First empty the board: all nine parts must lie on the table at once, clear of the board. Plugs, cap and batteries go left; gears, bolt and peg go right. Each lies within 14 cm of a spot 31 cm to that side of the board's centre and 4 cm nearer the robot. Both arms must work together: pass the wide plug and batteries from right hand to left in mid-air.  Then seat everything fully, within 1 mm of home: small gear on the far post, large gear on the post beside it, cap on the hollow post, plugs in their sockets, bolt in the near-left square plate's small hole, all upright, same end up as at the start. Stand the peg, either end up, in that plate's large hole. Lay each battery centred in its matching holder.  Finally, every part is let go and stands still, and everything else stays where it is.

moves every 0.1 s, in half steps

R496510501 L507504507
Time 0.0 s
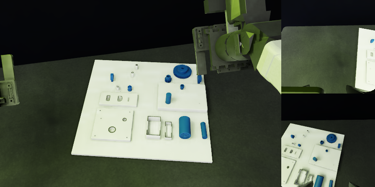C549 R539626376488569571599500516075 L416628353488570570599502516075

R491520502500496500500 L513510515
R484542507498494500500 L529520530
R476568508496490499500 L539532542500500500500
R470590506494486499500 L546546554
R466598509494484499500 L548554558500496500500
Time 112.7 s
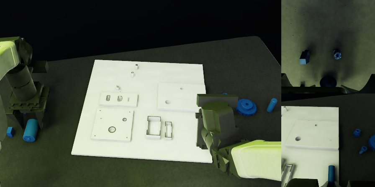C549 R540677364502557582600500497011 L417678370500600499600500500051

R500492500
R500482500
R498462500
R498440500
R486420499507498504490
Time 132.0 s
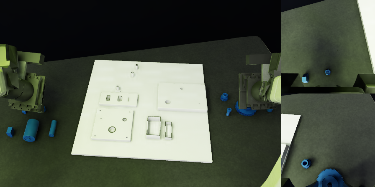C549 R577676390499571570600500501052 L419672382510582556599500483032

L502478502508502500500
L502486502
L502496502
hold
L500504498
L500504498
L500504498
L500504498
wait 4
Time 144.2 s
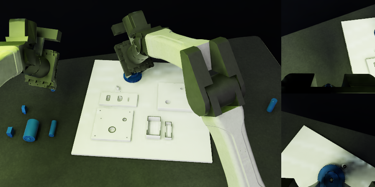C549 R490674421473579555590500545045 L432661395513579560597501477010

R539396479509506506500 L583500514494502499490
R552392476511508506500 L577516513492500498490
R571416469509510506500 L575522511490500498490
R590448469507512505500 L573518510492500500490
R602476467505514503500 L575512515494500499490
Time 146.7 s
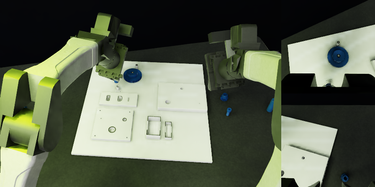C549 R553664396488575565598500518045 L476669409519580557594501467010

R549498479510500502500 L500522492
R537496489512500502500 L500522492
R524494492514498503500 L500520492
R518494493514496503500 L501512496
R515494495512496502500 L502506498
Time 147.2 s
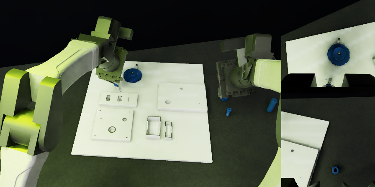C549 R560668393488575565599501517045 L476671408519581556595500468010

R515490497512498502500
R515490499512498500500
R509492496510498502500
R509496494510498502500
R511498494508500502500
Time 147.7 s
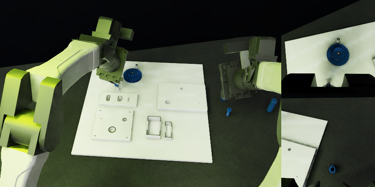C549 R562669393488574566598500518045 L476671408519581556595500468010

R509496494508500502500
R507492497508500502500
R505492497508500502500
R503492496507500504500
R503494495507500504500
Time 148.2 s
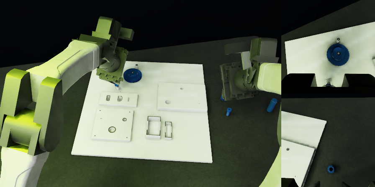C549 R563669393488573567598500517045 L476671408519581556595500468010

R503494495505500503500
R503492496
R500484502506498501500
R499484504506498499500
R500492502
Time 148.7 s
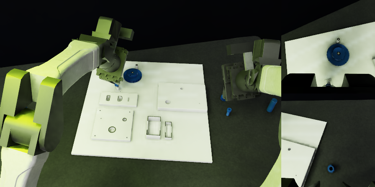C549 R563668392487571569598501518045 L476671408519581556595500468010

hold
R501506496
R501506496
R500506498
R500506498
R500506498
R500504498
R500504498
R500504498
R500504498
R498510508498502502491 L500502500500498500490
R497514518498502502491 L500504498500496498490
R494520531 L500506498
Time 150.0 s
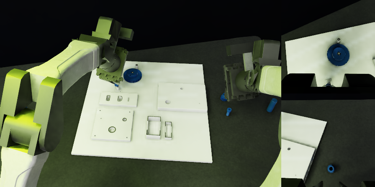C549 R563670392487572568598501518035 L476672408519581556595500468010

R493518546 L500508498
R495502544 L500504498
R493498546509502498500 L502502500
R494500542511502498500 L502504500
R494502540508502500500 L500504500
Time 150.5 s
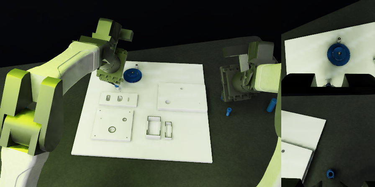C549 R563675395487573567598501518036 L476672408519581556595500469010

R495506534506502499500 L500506498
R496502530506502499500 L500508498
R496498530508502500500 L500508498
R497498528508502500500 L500508500
R495498526508502500500 L502510500
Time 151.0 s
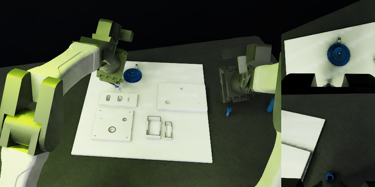C549 R563677397487573567598501518036 L476673408519580557595500469010

R495498524506502499500 L502512500
R494498519 L502514502
R495500515 L502516502
R495500515 L502516502
R495500515 L500516500
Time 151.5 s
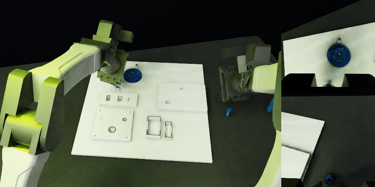C549 R563677398487572568598500518036 L476674409519580557595500469010

R495498513 L500512500
R498494512 L500508500
R500490510 L500506500
R500492508 L500506500
R501496504 L500506500
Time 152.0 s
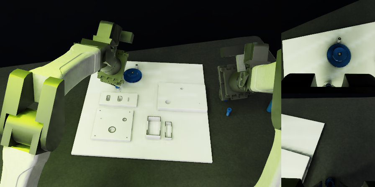C549 R562677400488571569599500517036 L477675409519580557595499469010

L500506500
L500506500
L500506500
L500506500
L498506500
L500506500
L500506500
L500504500
L498504500
R498500498500500500464 L498502500500500500518
R498500500500500500464 L500500500500500500518
R500500498500500500478 L498500500500500500517
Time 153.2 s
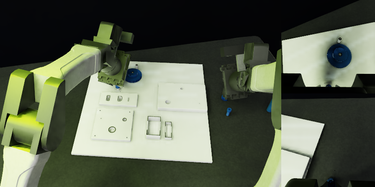C549 R562677400488571569599500517012 L476676409518580557595500469029

R498500498498500500488 L498496498
R498500498498498500488 L499474496
R498500498498500500488 L499460496
R500490498 L498436491
R498478498 L495414485
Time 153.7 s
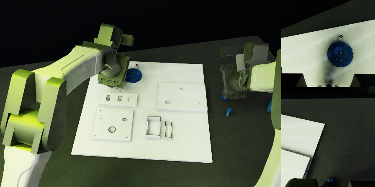C549 R562676400488572569599500517012 L476678408518582555595500470027

R500452498 L474388475502498498500
R500430498 L457360469505494497500
R500436498 L463362479509496496500
R487430504504500501490 L442382474511492496500
R473432505502498500490 L425420467507490497500
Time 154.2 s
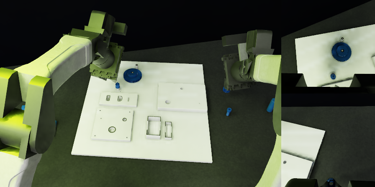C549 R561668402488571569598500518012 L471665404516581556596500472027

R462432505 L412450458500488500500
R444444513500496500490 L411454466502488498500
R435458520502496500490 L415444475509490498500
R426476524500496500490 L419434476513490496500
R450490515 L447428490517496497500
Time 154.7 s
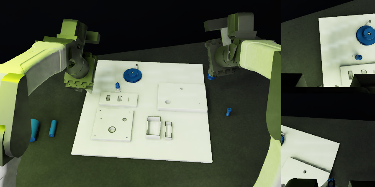C549 R547658407483570570597500524012 L453668396509585552599500483027

R451504519496502501490 L449428492517496497500
R449516521494502501490 L443434489517496497500
R437518528494500501490 L429442478513496498500
R447512520 L442442482513498498500
R447508520496500501490 L439440488513496496500
